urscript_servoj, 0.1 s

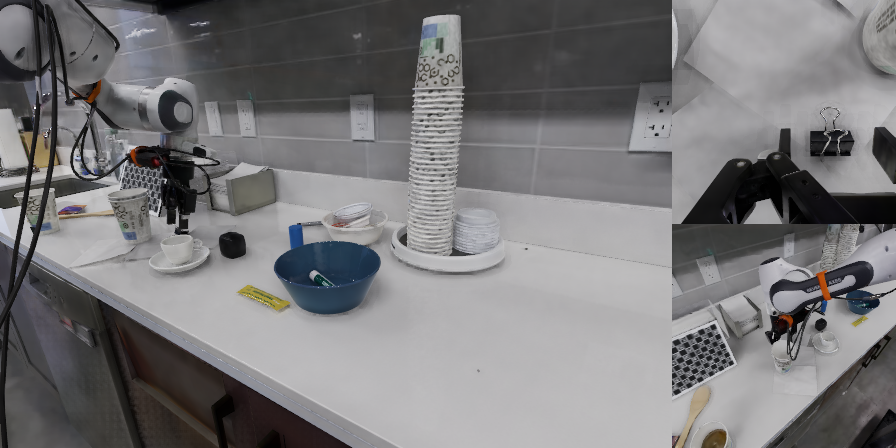R joints 15 48 14 -73 -5 108 33, 617 314 33, -23 1 -97, 9 100 -1, 62. Camera 140 -564 334, 75 57 -34, 59 -80 -5
servoj([0.2614, 0.8358, 0.2499, -1.2702, -0.0878, 1.8776, 0.5837])
rq_move(76)

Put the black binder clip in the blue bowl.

servoj([0.2597, 0.8467, 0.2497, -1.2803, -0.0896, 1.9238, 0.5782])
rq_move(92)
